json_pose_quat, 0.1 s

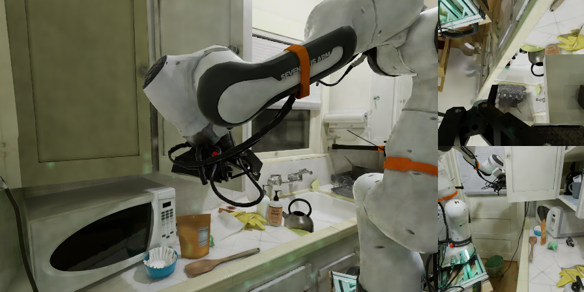R 328 16 388, -26 -70 -66, 94 -34 -2, 88. Camera 170 557 519, 39 -92 -9, -92 -39 0
{"arm": {"position": [0.328, 0.016, 0.388], "rotation": [0.228, 0.744, 0.528, -0.340], "gripper": 0.088}}

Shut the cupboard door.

{"arm": {"position": [0.310, -0.076, 0.381], "rotation": [0.211, 0.768, 0.513, -0.320]}}
